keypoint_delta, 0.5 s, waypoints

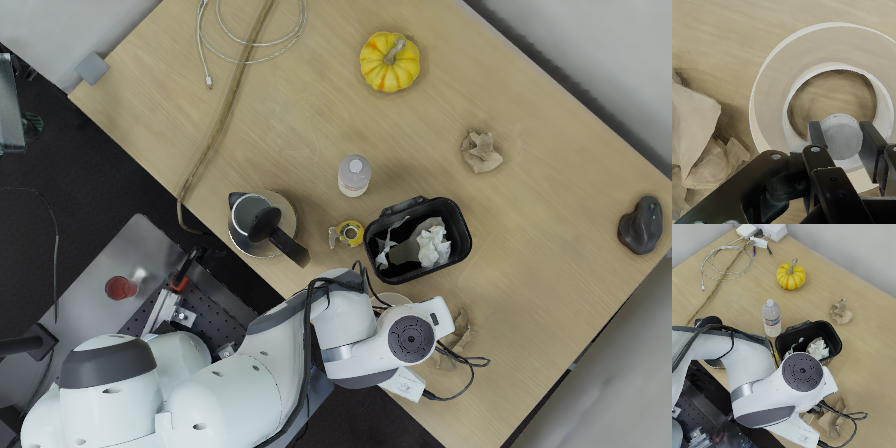R 114 1291 -69, 1 100 0, -91 1 40, 27. Camera 1354, 0 99 10, 100 0 0

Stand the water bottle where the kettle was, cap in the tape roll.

R498537498474500513523500491
